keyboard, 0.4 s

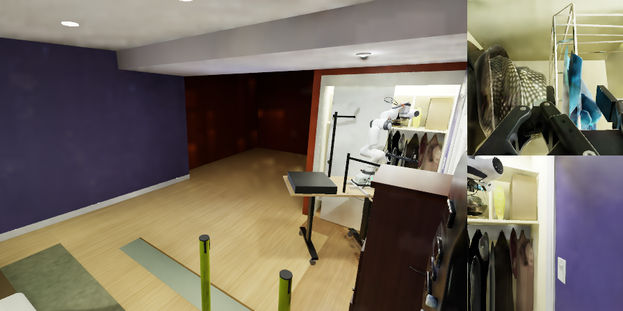R 2033 248 2999, 6 1 100, 0 -100 1, 49. Camera 1067, 0 26 96, 100 0 0

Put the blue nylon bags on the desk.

> x1
